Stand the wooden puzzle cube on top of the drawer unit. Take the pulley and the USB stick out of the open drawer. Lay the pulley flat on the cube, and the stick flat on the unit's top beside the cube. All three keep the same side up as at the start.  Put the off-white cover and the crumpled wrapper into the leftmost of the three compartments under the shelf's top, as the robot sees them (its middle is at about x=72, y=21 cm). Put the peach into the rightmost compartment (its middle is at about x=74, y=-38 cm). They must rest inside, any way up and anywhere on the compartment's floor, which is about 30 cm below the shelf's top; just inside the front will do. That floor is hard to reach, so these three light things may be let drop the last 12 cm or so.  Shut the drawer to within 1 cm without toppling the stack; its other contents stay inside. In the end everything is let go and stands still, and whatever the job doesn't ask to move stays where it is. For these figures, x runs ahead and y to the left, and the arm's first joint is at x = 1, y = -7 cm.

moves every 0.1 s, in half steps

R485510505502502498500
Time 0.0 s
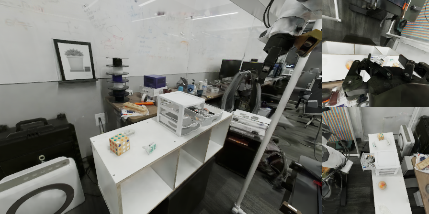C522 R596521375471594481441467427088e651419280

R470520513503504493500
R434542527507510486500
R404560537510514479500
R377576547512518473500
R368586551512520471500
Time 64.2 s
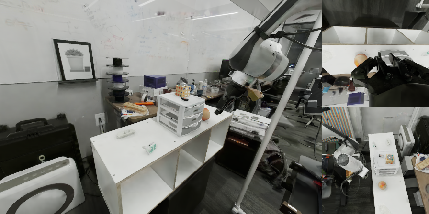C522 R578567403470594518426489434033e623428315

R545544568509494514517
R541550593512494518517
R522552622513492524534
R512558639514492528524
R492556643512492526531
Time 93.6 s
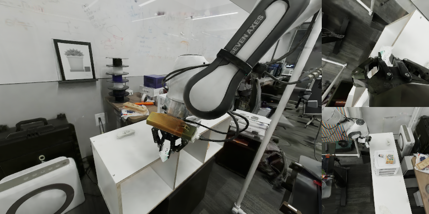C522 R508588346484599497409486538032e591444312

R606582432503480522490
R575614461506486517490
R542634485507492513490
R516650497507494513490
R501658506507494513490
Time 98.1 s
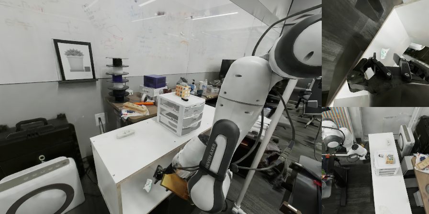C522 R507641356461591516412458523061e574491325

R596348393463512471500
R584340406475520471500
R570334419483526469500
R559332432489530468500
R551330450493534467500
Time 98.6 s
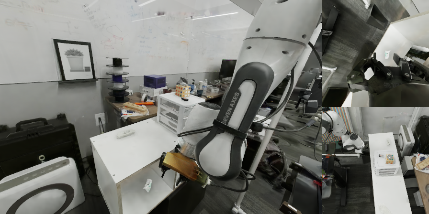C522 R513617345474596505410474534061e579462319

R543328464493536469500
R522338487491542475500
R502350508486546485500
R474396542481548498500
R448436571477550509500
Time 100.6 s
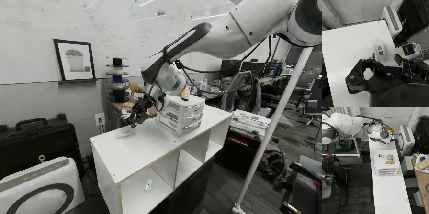C522 R466582392447584490466489593067e580475329

R492518493491510496500
R496518493493508495500
R500520492493508495500
R501518494495506495500
R501514496497504497500
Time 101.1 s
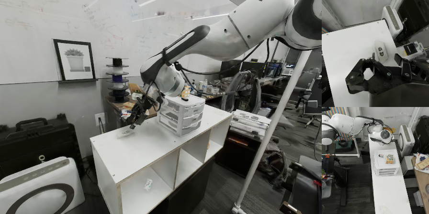C522 R465583392447584489469493595067e580477329

R500508498
hold
hold
R503498503
R505500503
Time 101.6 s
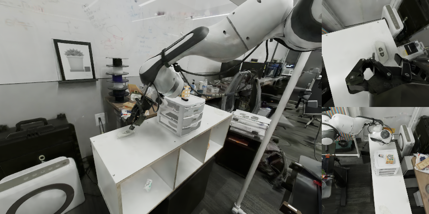C522 R465584392447584489469493595067e579478329

R504500501
R504500499
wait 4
R497512497
R492524493
R484540493
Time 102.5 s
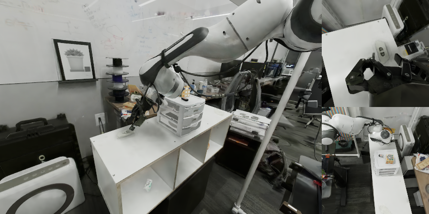C522 R465585391448584489469493595067e579478329

R476552493
R473550498
R472546502
R473536508
R474528512
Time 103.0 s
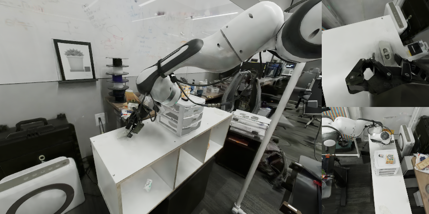C522 R462593388448585488468494595067e576485328

R478518513
R485510514
R488506513502504502460
R490502512502504502460
R492502510502504500460
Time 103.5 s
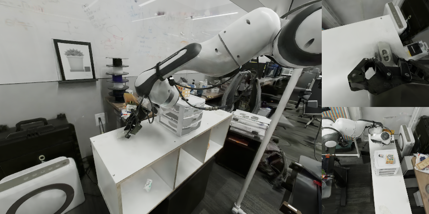C522 R461594389448585488469494595050e576488328

R494504510502502500460
R495504507502502500460
R497504505502502500465
R499504504500502500466
R500504502500500500466
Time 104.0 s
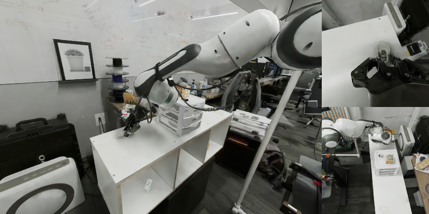C522 R460594390448585489470493595035e575489328

R502504502
R502504502
R504504499
R504504499
R511490502
R519476502
R524452499
R531426493
R528418486
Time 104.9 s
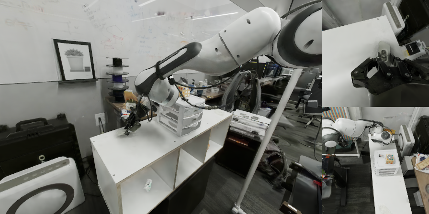C522 R460592391448585490470493595035e576488328

R526416478
R524436476
R524456476
R522472479
R519478482
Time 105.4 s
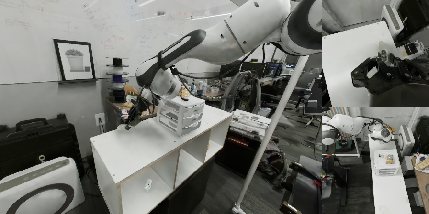C522 R462585390448585490470493595035e577480328

R517478484
R514476487
R514478487
R514486487
R512498487
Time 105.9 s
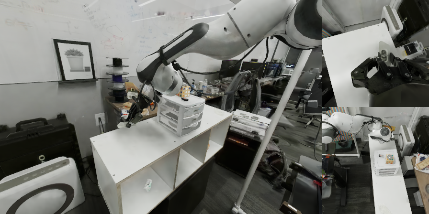C522 R463581390448585490470493595035e578477327

R508508490
R503512493
R497510497
R496504501
R493500504
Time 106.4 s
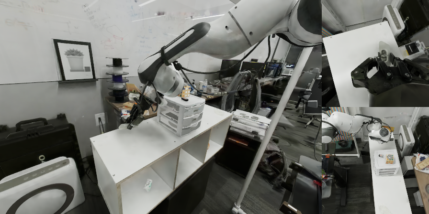C522 R464582388448585489469494595035e579475327

R493498506
R495500505
R495500503
R493500504
R493500504
R495500503
R497502503
R496504501
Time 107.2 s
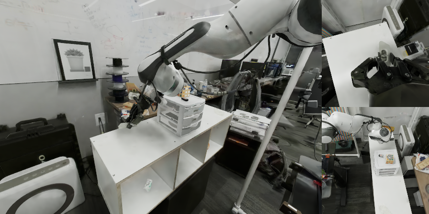C522 R464582388448585489469493595035e579475327

R498506500
R498506500
R498504500
hold
hold
hold
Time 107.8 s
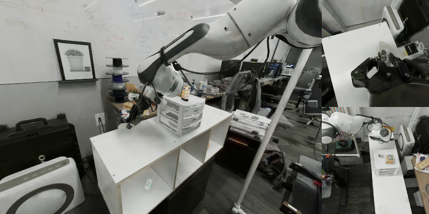C522 R463582389448584489469493595035e579476327

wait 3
R513500483503494497490
R523502466507486494490
R549502432516470488490
R575500402523458485490
R598492376530448479490
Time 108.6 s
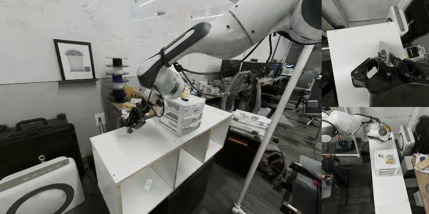C522 R465585383450586487459490591035e579474326

R615484360536442478490
R628480354538438475490
R636478352538438475490
R642478354538438475490
R646478360540438475490
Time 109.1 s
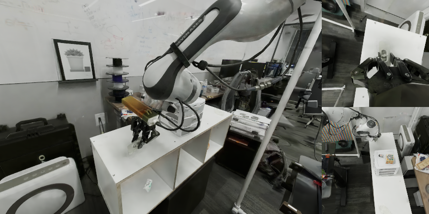C522 R480585355467594489425481563035e582455315

R645486366542434475490
R641494367542430477490
R621526386540434487490
R602558404538440498490
R573596439533450509490
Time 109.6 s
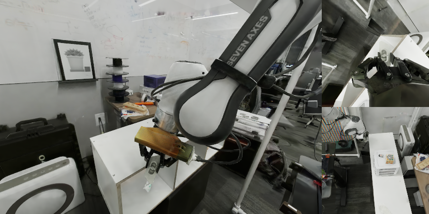C522 R495590334478598500406479527035e583446302

R549624469528458516490
R521642491523462522490
R500654502520464524490
R483658514518466527490
R464656522517466529490
